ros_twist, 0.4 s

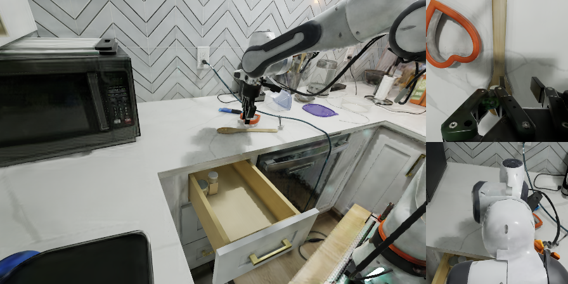R 625 -48 78, 3 -1 -100, -83 55 -3, 44. Camera 87 610 477, 63 -56 -54, -63 -78 6

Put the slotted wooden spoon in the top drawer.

twist: {linear: {x: 0.019, y: -0.019, z: 0.001}, angular: {x: 0.02, y: 0.03, z: 0.01}}
gripper: {position: 0.044}
